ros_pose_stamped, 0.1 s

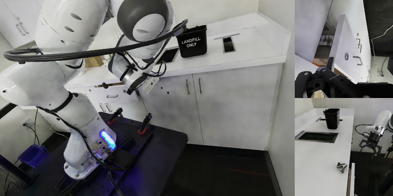R 420 146 -41, 21 72 -67, -98 11 -19, 88. Camera -161 -500 374, 62 59 -51, 52 -80 -30
pose: {position: {x: 0.4196, y: 0.1459, z: -0.0413}, orientation: {x: -0.637, y: 0.654, z: 0.201, w: 0.356}}
gripper: {position: 0.0878}

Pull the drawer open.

pose: {position: {x: 0.4186, y: 0.1577, z: -0.0840}, orientation: {x: -0.640, y: 0.647, z: 0.204, w: 0.362}}
gripper: {position: 0.0877}
